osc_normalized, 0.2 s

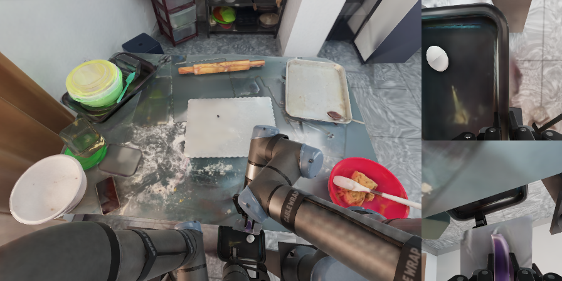R 123 -87 104, -74 6 -67, -24 -95 18, 19. L 0 -45 -46, 17 0 -98, -98 0 -17, 12. Camera 70 4 773, 47 9 -88, 9 -99 -5

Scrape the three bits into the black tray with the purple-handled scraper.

[0.465, 0.164, -0.052, 0.056, -0.219, 0.047, 1.00, 0.000, 0.000, 0.000, 0.000, 0.000, 0.000, 1.00]
